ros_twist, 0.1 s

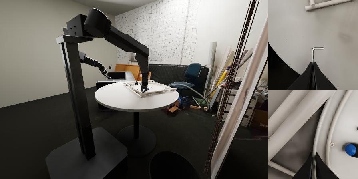R 496 -211 25, 10 15 -98, 91 40 15, 5. L 387 308 147, 40 -29 -87, -58 -81 0, 3. Camera -384 -854 409, 71 63 -31, 67 -75 0

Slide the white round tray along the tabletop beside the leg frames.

right_twist: {linear: {x: -0.082, y: -0.037, z: -0.001}, angular: {x: 0.00, y: 0.00, z: 0.00}}
right_gripper: {position: 0.000}
left_twist: {linear: {x: 0.000, y: 0.000, z: 0.000}, angular: {x: 0.00, y: 0.00, z: 0.00}}
left_gripper: {position: 0.000}
